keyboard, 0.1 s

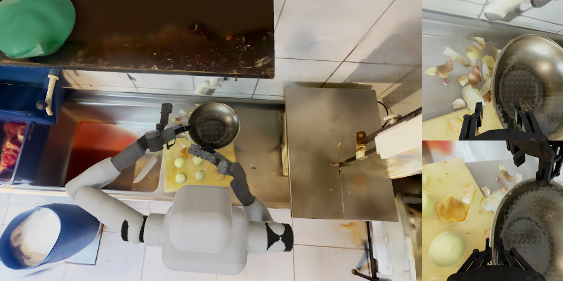R -46 1154 340, -47 66 58, 40 -43 81, 7. L -126 1115 432, 40 73 55, 90 -43 -9, 47. Camera 1550, 0 95 31, 100 0 0

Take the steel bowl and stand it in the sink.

R> x7 L> d4 f9 w6 x1
